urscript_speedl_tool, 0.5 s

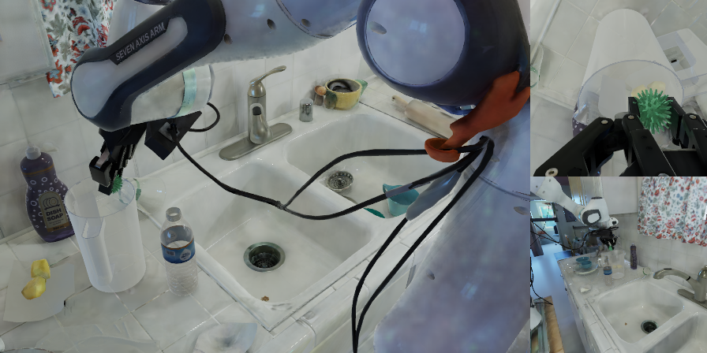R -270 512 689, -34 94 7, -24 -1 -97, 30. Camera 764, 0 59 81, 100 0 0

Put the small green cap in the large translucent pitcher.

speedl(in_tool([-0.008, -0.005, 0.007, 0.00, 0.00, 0.00]), a=5)
rq_move(254)
